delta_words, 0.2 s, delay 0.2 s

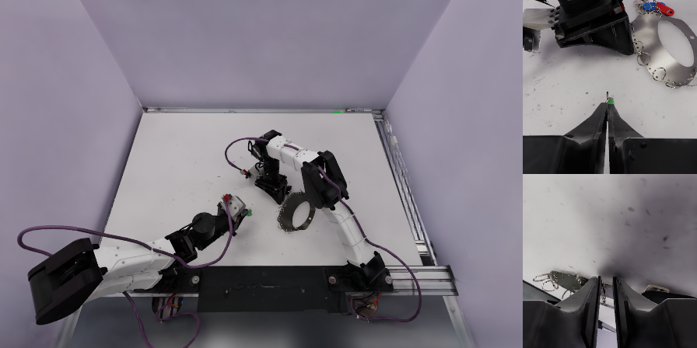R 69 840 395, 2 92 -38, 52 32 79, 11. L -51 751 309, 69 25 68, 70 1 -72, 4. Camera 854, 0 86 52, 100 0 0

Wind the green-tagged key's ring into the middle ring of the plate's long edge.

R right 1 up 17 near 1 tipnear 1 cw 1 tipleft 1 close 1 L right 0 tipaway 0 close 4
